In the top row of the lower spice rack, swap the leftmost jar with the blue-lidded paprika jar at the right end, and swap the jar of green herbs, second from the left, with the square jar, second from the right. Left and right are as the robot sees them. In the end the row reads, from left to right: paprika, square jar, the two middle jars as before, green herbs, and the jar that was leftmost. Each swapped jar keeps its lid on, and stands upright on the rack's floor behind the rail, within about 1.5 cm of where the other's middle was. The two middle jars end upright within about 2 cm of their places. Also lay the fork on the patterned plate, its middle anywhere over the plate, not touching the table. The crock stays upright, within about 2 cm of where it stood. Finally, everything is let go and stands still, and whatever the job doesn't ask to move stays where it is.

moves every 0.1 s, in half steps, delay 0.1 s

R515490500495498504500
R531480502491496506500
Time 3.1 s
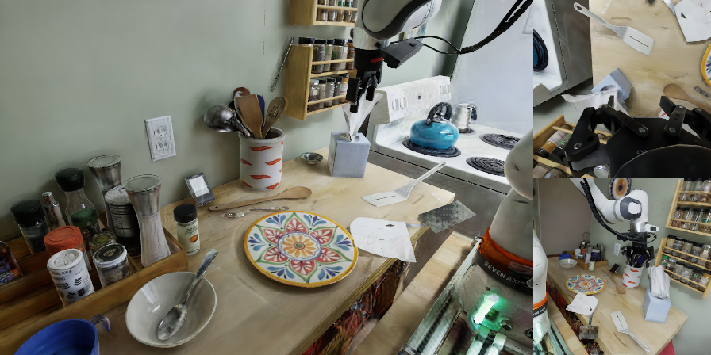C527 R571550464511597523434524429088e622456348

R551462529486492514493
R566446551483490522493
R566434583487490527492
R558432606491490530500
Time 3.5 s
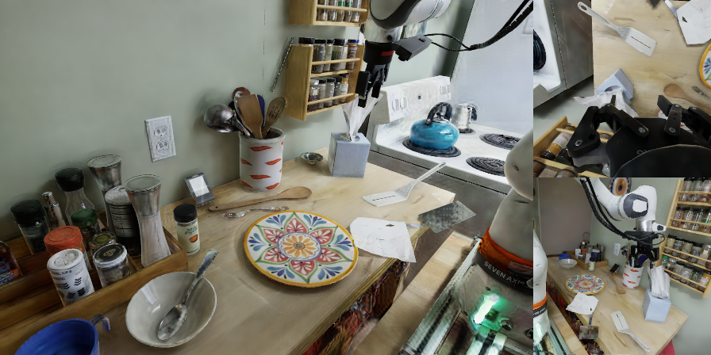C527 R578546469503598519435516426081e623456350

R543438625495490530495
R531444634499490529500
R523446642503488529500
R520446645506488530500
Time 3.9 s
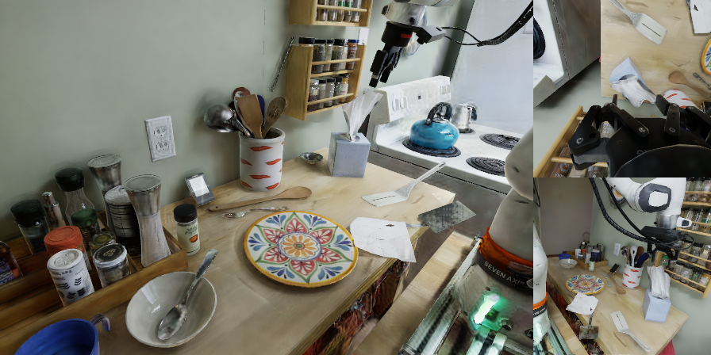C527 R587536486486597519435506424076e622456357

R523442646509488533500
R525440645512488534500
R529436644517486536494
R530432641520486537494
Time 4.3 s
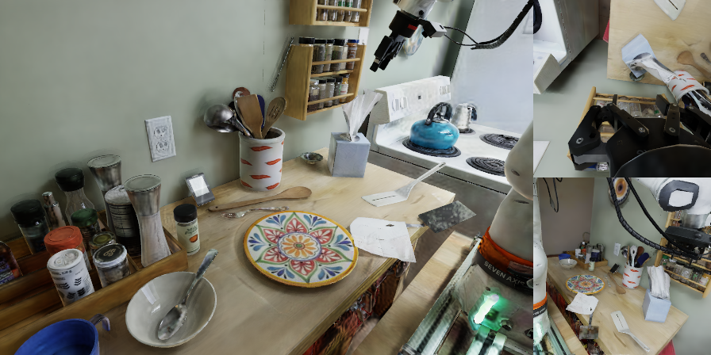C527 R591526508465590525438497422075e616458372

R532434632524484538493
R533436623525484540500
R529440609527484539500
R529444596529484538500
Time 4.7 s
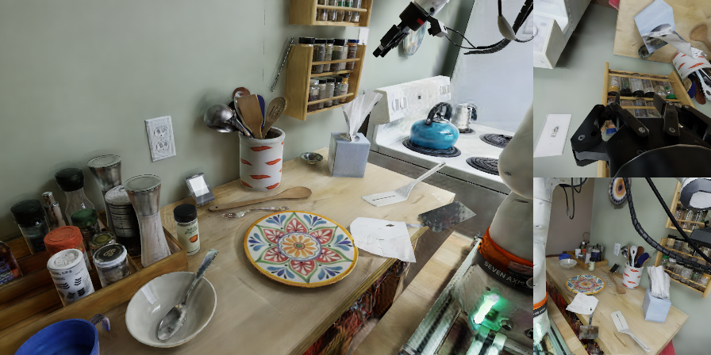C527 R595517523447579532442495418067e613462383

R524448581529484538500
R522452569529482540500
R515456557529482540500
R511462547532482541500
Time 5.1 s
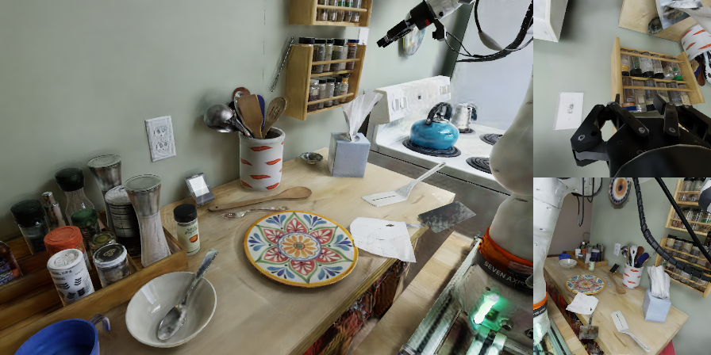C527 R600509535429558539449495414068e614467394

R503470538531484539500
R497476529529484538500
R493482520524486531500
R491486515521488526500
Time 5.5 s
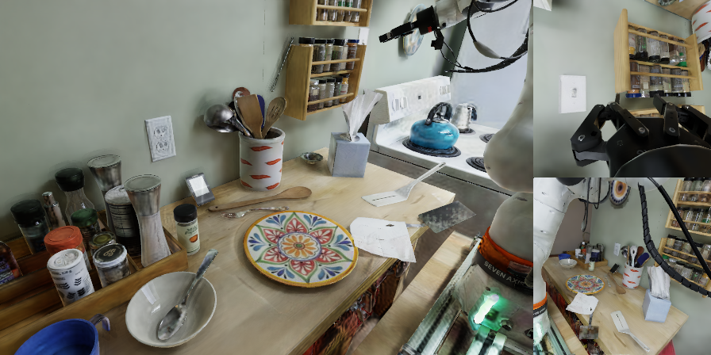C527 R600506539418540540455497411068e616470399

R491490510516492517500
R493490505511494511500
R496490502507496506500
R497490499506496504500
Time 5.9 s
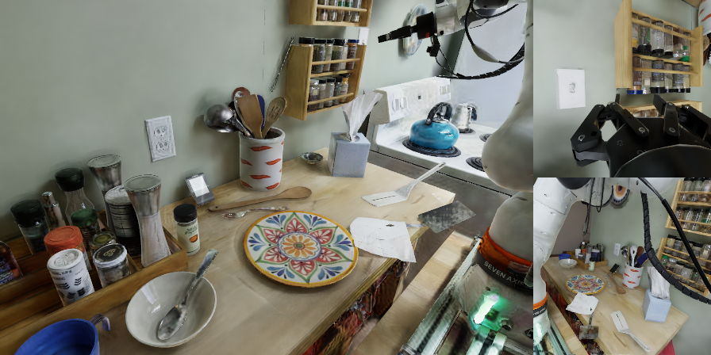C527 R599506541414532540457499410068e617472401

R499490498506496504500
R499490498504496505500
R500492500
R501496502
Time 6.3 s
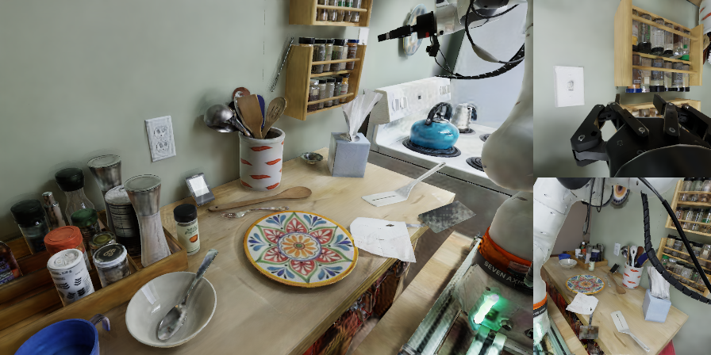C527 R599505540413530540458499409068e618472401

hold
hold
R499504503
hold
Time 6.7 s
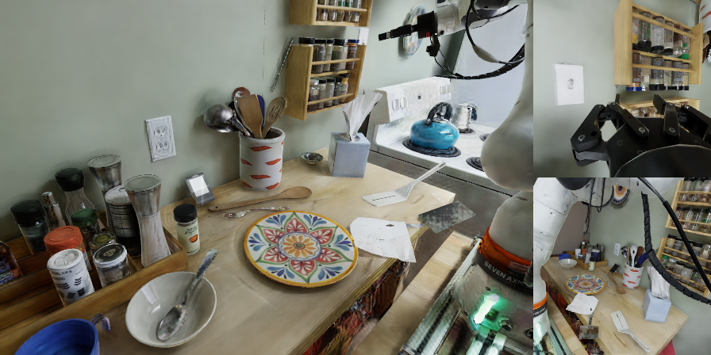C527 R599504540413529539459500409068e618472402

hold
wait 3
R486500502
R468502507
R444504512
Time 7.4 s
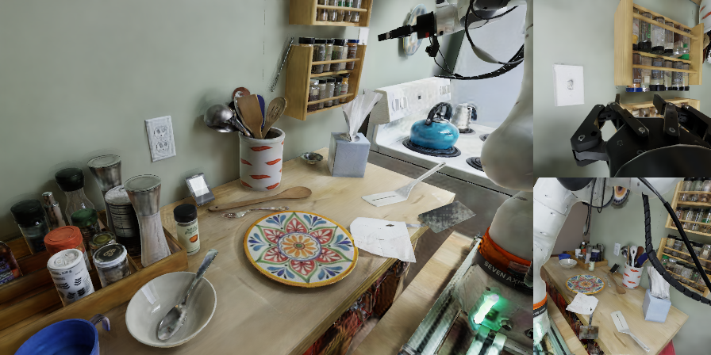C527 R599504541413529539459500409068e618472402

R427506517
R423510527
R429510531
R443510530
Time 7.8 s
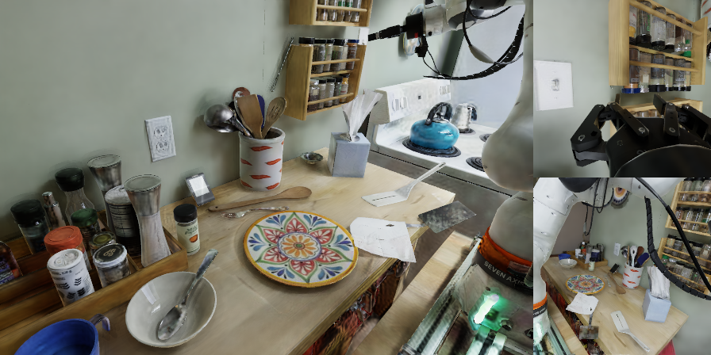C527 R589505542411528537461500408068e616473402

R457510528
R469508525497506499500
R475506523497506499500
R479504522497506499500
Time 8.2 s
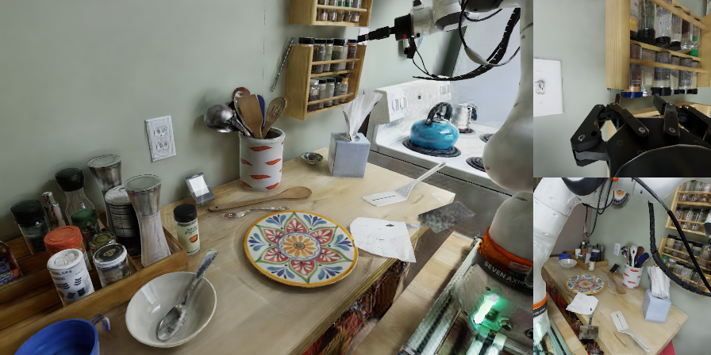C527 R582506544411528537462501408068e614474404

R480504521497506499500
R480504521495506498500
R479504522495506498500
R479504522497506497500
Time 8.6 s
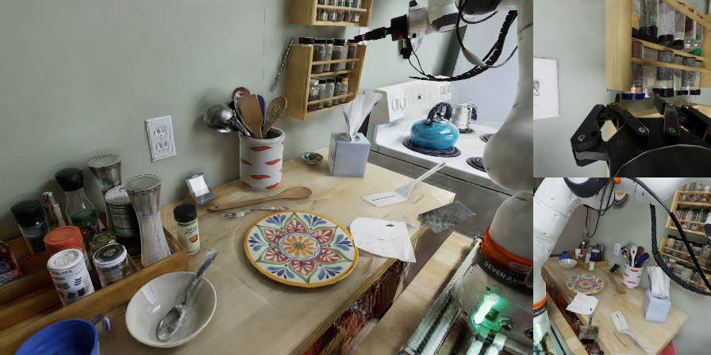C527 R579506546411528536462500407068e613475405

R483504518497508499500
R489504515497508499500
R495504513497508499500
R497502510497506499500
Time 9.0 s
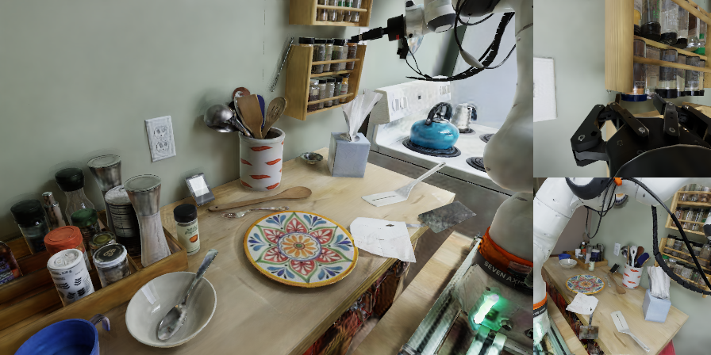C527 R577507547411528536462501407068e613475406

R497502510497506499500
R497502510497506499500
R497502508497506499500
R495502504
